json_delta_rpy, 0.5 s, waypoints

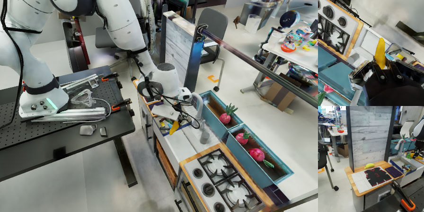R 557 -306 97, 14 -18 -97, -58 78 -23, 31. Camera 272 -754 811, 25 63 -74, 93 -38 0

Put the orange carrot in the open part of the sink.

{"arm": {"position": {"x": 22.6, "y": -61.1, "z": -56.0}, "rotation": {"roll": -2.0, "pitch": -1.0, "yaw": 1.1}, "grip": 0.00}}
